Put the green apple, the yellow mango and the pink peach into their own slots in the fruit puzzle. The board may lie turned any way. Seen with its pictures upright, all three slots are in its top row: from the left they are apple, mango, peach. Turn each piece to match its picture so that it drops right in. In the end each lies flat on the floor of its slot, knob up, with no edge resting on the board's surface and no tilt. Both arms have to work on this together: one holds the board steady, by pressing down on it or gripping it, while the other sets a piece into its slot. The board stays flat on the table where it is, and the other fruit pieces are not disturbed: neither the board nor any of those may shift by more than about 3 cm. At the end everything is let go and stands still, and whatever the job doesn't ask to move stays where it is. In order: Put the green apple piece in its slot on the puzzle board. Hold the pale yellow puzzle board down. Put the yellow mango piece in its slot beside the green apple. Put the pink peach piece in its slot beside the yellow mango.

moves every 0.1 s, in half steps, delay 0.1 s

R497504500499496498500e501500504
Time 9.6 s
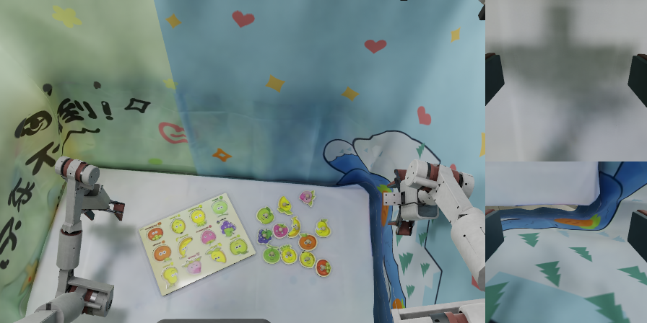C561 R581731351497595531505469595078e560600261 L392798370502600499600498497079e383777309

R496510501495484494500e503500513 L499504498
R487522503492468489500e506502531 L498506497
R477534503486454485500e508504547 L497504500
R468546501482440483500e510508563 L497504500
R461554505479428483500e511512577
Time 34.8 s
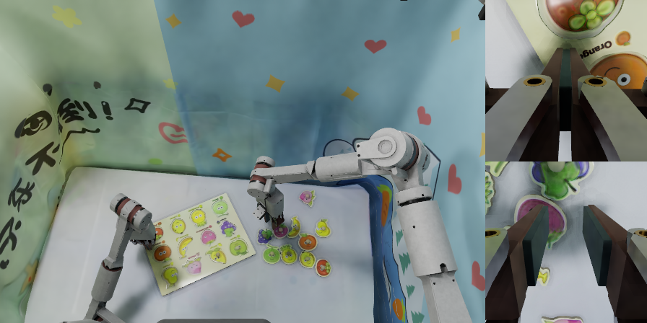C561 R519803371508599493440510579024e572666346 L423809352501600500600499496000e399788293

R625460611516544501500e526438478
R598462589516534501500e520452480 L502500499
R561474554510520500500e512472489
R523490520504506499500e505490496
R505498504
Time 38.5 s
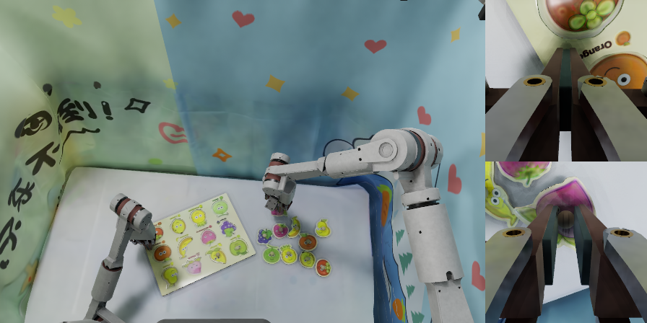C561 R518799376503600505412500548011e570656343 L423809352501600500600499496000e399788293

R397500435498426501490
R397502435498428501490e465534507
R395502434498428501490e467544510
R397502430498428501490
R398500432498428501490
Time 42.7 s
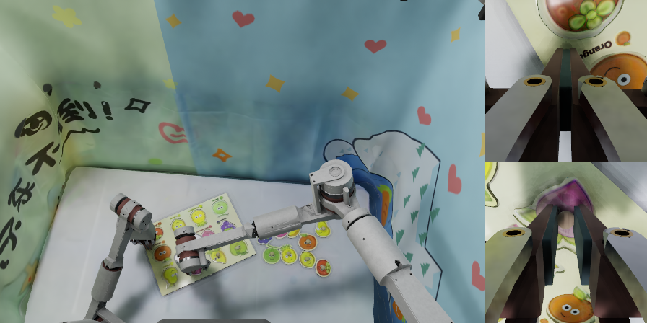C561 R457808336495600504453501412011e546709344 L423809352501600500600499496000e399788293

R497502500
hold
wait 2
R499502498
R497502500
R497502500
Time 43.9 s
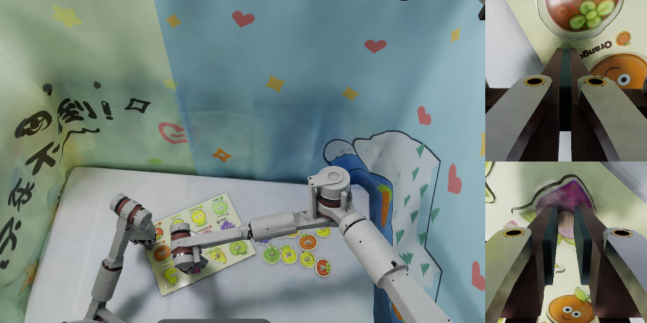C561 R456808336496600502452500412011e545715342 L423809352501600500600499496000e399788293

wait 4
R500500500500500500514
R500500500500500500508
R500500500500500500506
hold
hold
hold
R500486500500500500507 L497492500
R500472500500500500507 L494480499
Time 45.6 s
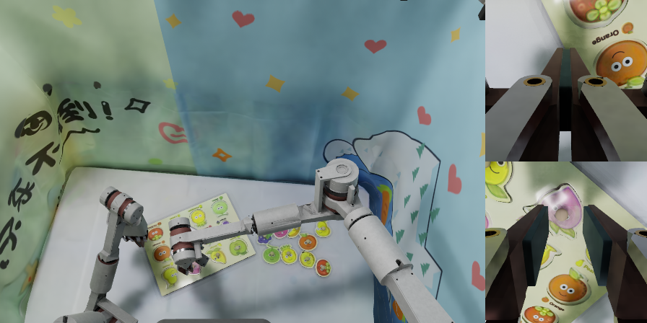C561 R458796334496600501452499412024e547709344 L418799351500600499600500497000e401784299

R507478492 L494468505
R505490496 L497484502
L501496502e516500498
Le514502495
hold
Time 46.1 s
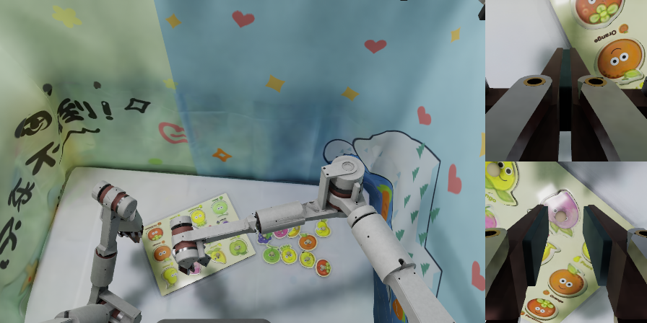C561 R459792333496600501452499412024e548708345 L417793352500600500600500496000e403782304

hold
hold
hold
hold
hold
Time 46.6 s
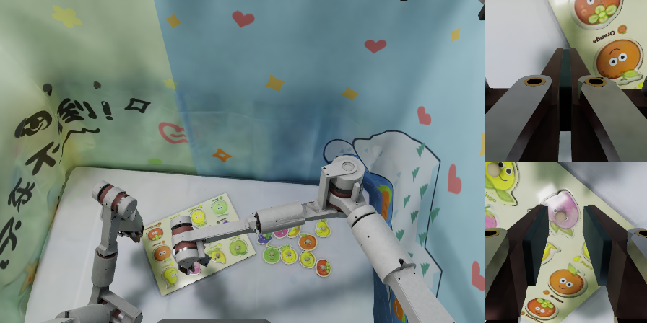C561 R459792333496600501452499412024e548708345 L417793352500600500600500496000e403782304

hold
hold
hold
hold
hold
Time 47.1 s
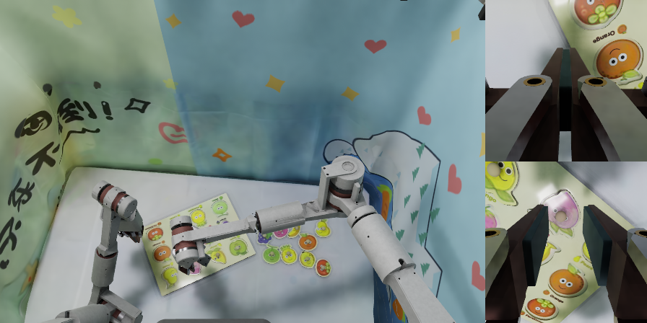C561 R459792333496600501452499412024e548708345 L417793352500600500600500496000e403782304

hold
hold
hold
hold
hold
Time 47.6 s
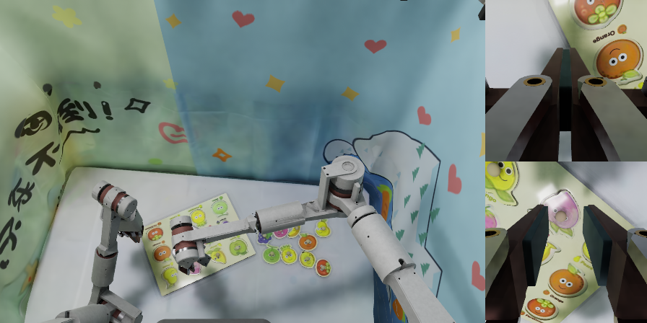C561 R459792333496600501452499412024e548708345 L417793352500600500600500496000e403782304

done
